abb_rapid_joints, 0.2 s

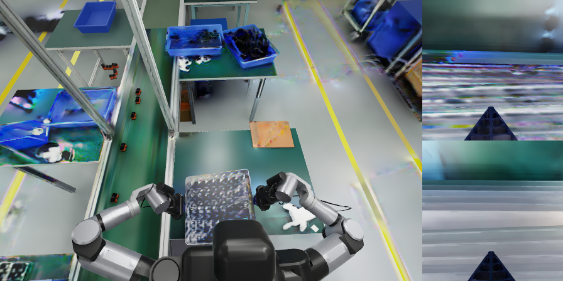R joints -37 -69 26 -121 -88 82 50, 299 -173 153, 0 31 -95, -100 -2 0, 0. L joints 96 129 90 -127 103 49 -50, 283 185 151, 1 -31 -95, 100 3 0, 0. Camera 68 48 1243, 50 -1 -87, -4 -100 -1
T_ROB_R: MoveAbsJ [-36.6,-68.9,26.3,-121.4,-87.9,81.8,50.0], vmax, fine, tool0;
T_ROB_R: g_MoveTo 0.0;
T_ROB_L: MoveAbsJ [95.9,128.6,90.2,-126.7,103.1,48.9,-50.5], vmax, fine, tool0;
T_ROB_L: g_MoveTo 0.0;

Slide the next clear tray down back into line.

T_ROB_R: MoveAbsJ [-36.7,-68.3,26.1,-121.4,-88.2,81.4,49.9], vmax, fine, tool0;
T_ROB_L: MoveAbsJ [95.9,128.6,90.5,-127.2,103.6,48.1,-50.4], vmax, fine, tool0;
